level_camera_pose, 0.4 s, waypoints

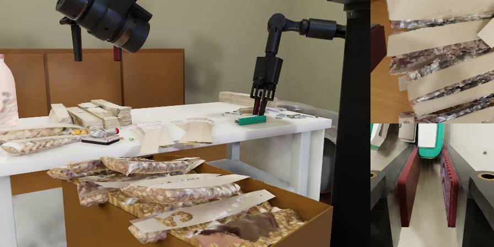R 272 238 1302, -21 96 -19, -67 0 74, 16. L -192 23 795, -1 100 0, 76 1 65, 86. Camera 257, 0 20 98, 100 0 0
R568559576479596481433500574016 L452506449499600500576501565086

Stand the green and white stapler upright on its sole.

R568557576479596482433500574000 L449506449494600499575505566086
